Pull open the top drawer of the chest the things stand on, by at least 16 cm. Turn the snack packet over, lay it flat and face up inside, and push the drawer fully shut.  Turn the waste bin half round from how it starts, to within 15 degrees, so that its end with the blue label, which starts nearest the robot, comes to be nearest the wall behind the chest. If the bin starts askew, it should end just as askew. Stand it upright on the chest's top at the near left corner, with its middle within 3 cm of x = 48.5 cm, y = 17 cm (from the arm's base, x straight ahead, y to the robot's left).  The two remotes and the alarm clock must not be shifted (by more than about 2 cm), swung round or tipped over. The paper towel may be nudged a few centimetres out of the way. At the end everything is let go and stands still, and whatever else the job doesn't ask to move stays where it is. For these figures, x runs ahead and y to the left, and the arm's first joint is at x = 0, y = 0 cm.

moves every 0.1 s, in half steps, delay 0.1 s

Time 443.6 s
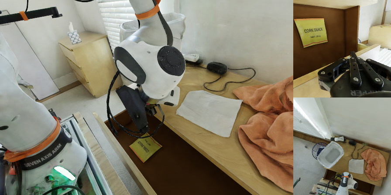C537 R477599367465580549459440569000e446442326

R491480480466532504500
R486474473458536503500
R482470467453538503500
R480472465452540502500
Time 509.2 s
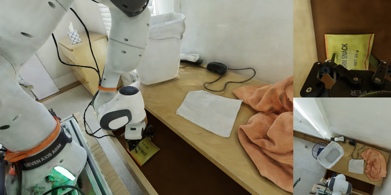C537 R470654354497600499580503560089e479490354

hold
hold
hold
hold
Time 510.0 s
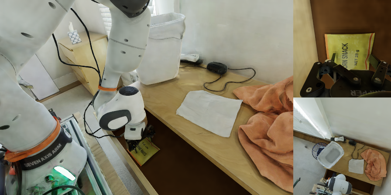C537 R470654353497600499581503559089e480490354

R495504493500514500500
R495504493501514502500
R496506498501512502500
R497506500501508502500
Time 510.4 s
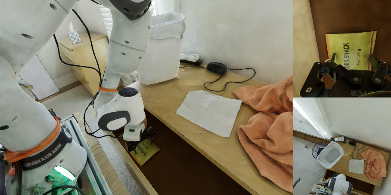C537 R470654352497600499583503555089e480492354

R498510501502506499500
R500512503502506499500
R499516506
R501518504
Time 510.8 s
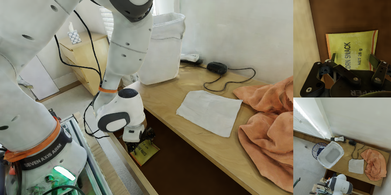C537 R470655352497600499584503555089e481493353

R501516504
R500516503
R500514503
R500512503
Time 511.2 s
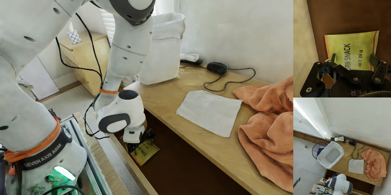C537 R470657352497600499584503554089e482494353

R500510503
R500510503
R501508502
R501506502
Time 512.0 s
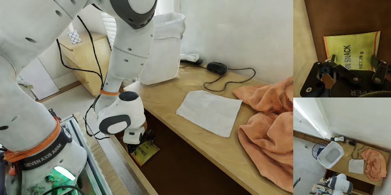C537 R470658352497600500585503553086e482496354

R500500500500500500484
R492500496500500503493e491496511
R492500496498500504487e491496511
R500500500500500500493
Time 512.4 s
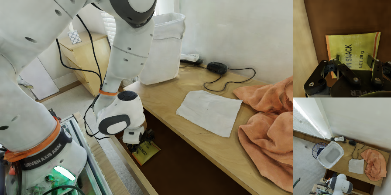C537 R470657353498600501585501553070e482496354

R500500500500500500494
R506504505500500500495
R506504505500500500495
R506496505500500500477
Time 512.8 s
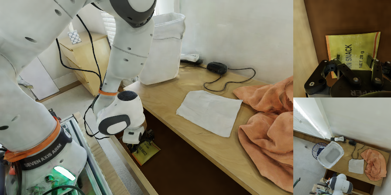C537 R470657352498600501585501553068e482495354

R506488505498500501477
R505476504498500501477
R502462503
R497450500498498504490
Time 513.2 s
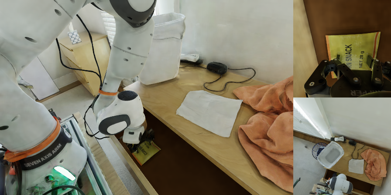C537 R471657353499600501585500553068e482494353

R490438492498496504490
R482432488496494505490
R476432487497490507490
R476438487496488508490
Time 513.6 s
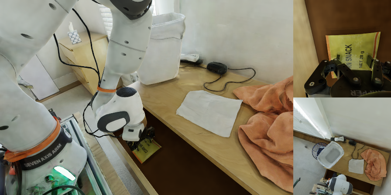C537 R471651352500600501585499553068e480490353

R475444488496486508490
R479456490497488507490
R481466494497492507490
R482474495497494507490
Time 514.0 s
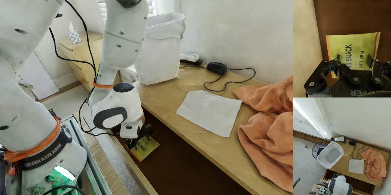C537 R470647351500600501583500556068e479485352

R485480496497494507490
R486482498497494507490
R486482498497494507490
R490482500498494504490
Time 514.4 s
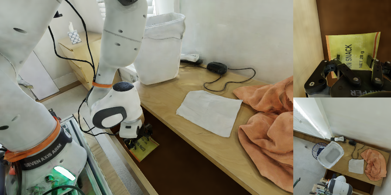C537 R469646351498600500582502557068e478483352

R493484500
R496490501
hold
hold
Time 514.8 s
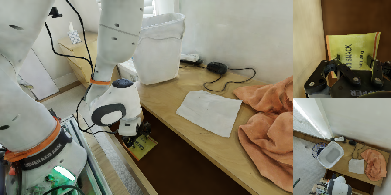C537 R468643351497600499581503559068e476480352

R502506499
R502506499
R502506499
R502506499
R502506499
R502506499
R502506499
R502506499
R502506499
R504506499
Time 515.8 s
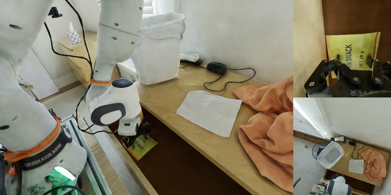C537 R467644351497600499581503559068e476480352

R506504501
R506502501
R506502501
hold
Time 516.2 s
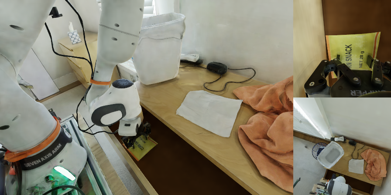C537 R468644351497600499581503558068e476481352

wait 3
R504502502500502500490
R507508507500504500490
R512514511500506500490
R515520511500510500490
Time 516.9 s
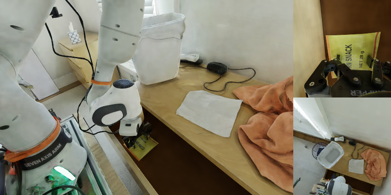C537 R469645352497600499581503558068e477481352

R515522511500510500490
R511522509500512503490
R506520505500510503490
R502520503500508503490
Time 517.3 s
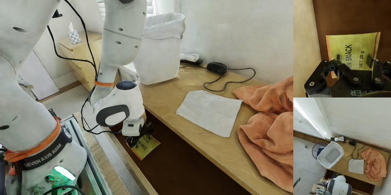C537 R471647353498600500583501556068e478484352

R498522501500506503490
R497524500498506501490
R498528501
R498530501
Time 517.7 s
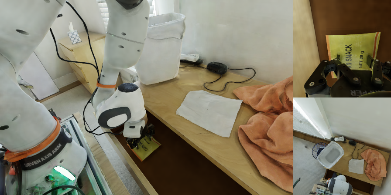C537 R471650353497600500583502556068e479487353

R501528502
R501526502
R501522502
R501518502
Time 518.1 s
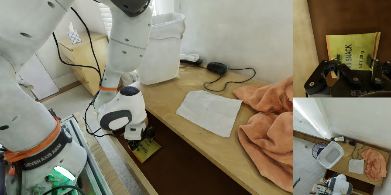C537 R471654353497600500583503555068e480491353

R501514502
R502512503
R502508503
R502506503
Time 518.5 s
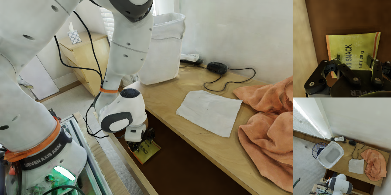C537 R471656353497600500583503555068e481493354

R502504503
hold
R501500502500504497521
R501500502500504497521
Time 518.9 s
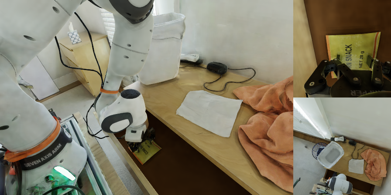C537 R471657353497600500583503555068e481494354

R501500502502504499521
R498500501502502499513
Re496498505
Re496498505
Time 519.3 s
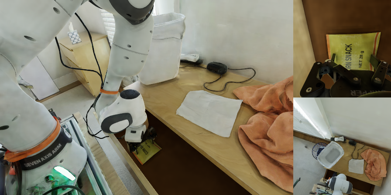C537 R471657353498600500584502554089e481494354

hold
hold
hold
hold
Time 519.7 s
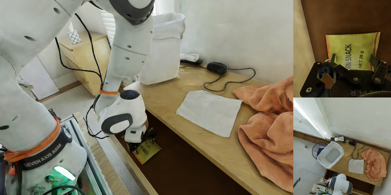C537 R471657354498600501584501554089e481494354

hold
hold
R498490497
R498482497
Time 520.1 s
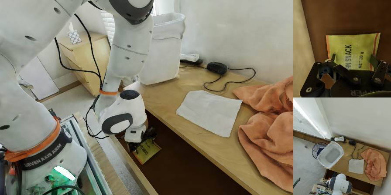C537 R471657354498600501584501554089e481494355

R497468495498500501500
R495454496498498504500
R494436495496494505500
R490422492494490509500
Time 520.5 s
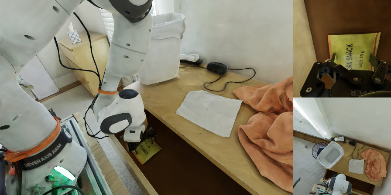C537 R471654353498600501584501554089e479491354

R484414487492484513500
R481406484490480514500
R481412484490478514500
R483420483490480514500
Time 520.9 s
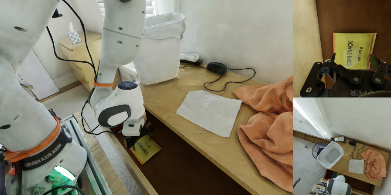C537 R469645352495600498580506560089e475480353

R485440486494484512500
R489460488496490508500
R492474489497492507500
R494484487496494505500
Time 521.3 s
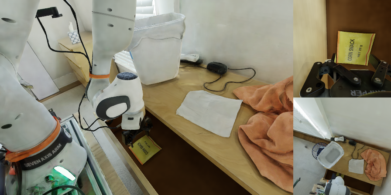C537 R468639352493600496577508563089e471472352

R495488489496494505500
R497488492496494505500
R499488496496496505500
R500490497
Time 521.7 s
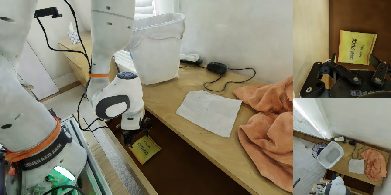C537 R467639351491599495576510564089e470471351

R500494497
hold
hold
hold
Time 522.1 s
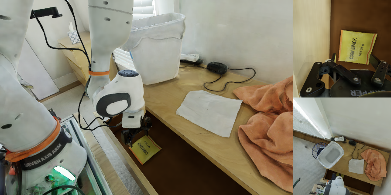C537 R468637351490599494575512565089e469469350

hold
hold
hold
hold
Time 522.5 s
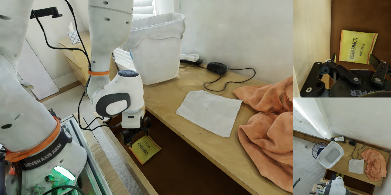C537 R467637350490599494575512565089e469469350

R500504503
R500504503
R500504503
R501504502
R501504502
R501504502
R501504502
R501504502
R502502503
R502502503
hold
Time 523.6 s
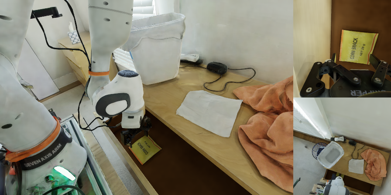C537 R467637350490599493575512565089e469469351

hold
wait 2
R498484497500502503490
R495466493497502507490
R495438486494504512466
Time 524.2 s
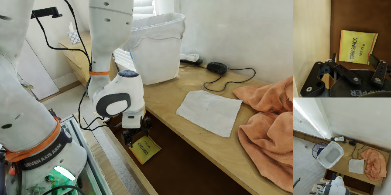C537 R467638350489599493575513565082e469469350

R496410481491508516475
R505386469490520517460
R507370458489530520465
R513366445492544520460
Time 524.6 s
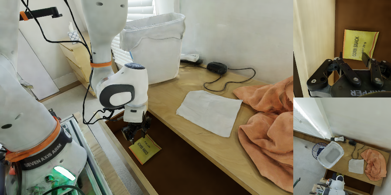C537 R468630349481598489577522560051e463460345

R515366438492554520465
R514382432494564519465
R511396429494568516475
R502420430496570515485
